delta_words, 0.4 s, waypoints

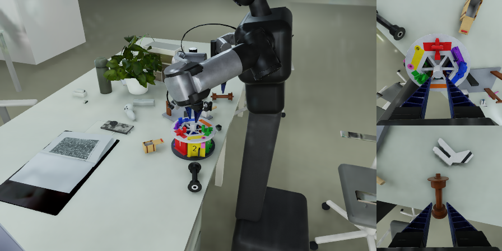R 209 767 1588, -1 100 0, -1 0 100, 38. L 20 676 1106, 0 100 0, -63 0 77, 40. Camera 834, 0 54 84, 100 0 0

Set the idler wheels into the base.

R right 2 down 37 near 2 tipaway 22 ccw 1 tipright 1 close 1 L open 1
